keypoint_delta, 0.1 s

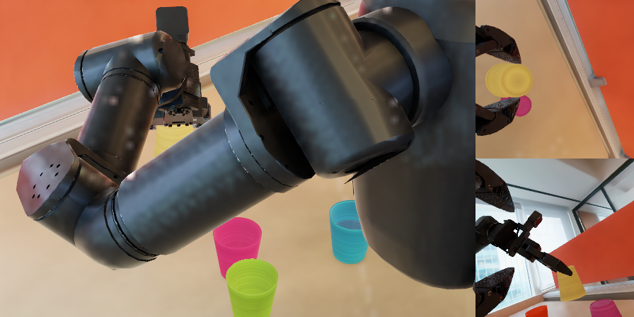R 63 635 1039, -95 -30 12, -32 91 -28, 92. L -105 716 1122, -8 71 69, 99 2 10, 59. Camera 878, 0 57 82, 100 0 0

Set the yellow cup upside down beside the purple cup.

R500500500501496501499504499 L499511500459500495541501503
